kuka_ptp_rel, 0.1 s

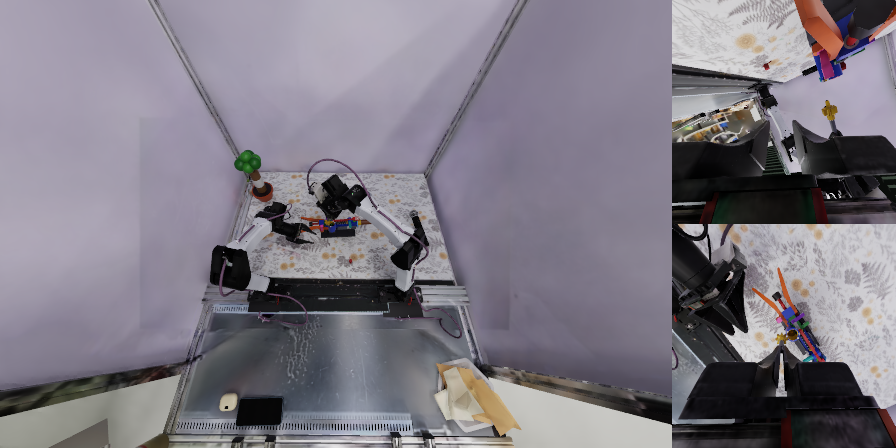R joints 47 107 114 -61 -7 -9, 291 37 241, 31 51 -80, 86 -52 0, 6. L joints -12 81 54 -50 49 -81, 219 109 160, -1 -77 -64, 89 -30 33, 36. Camera -175 -4 972, 50 0 -87, 1 -100 0

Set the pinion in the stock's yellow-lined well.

R: PTP_REL {A1 -0.13, A2 0.96, A3 0.72, A4 0.30, A5 0.44, A6 0.16}
R: GRIP(0.0)
L: PTP_REL {A1 -0.87, A2 -0.28, A3 -0.02, A4 1.19, A5 -1.67, A6 2.16}
L: GRIP(36.3)
